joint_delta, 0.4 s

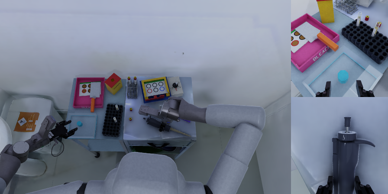R joints 104 29 -125 -107 95 55 -1, 346 -87 22, 1 8 -100, 94 -34 -2, 37. L joints -38 115 83 -112 -68 -19 -34, 314 384 101, 58 -57 -57, -70 -71 0, 47. Camera 30 -1 1134, 40 1 -92, 2 -100 0

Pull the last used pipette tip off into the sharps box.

R514487476506505482502463 L500500500500500500500501
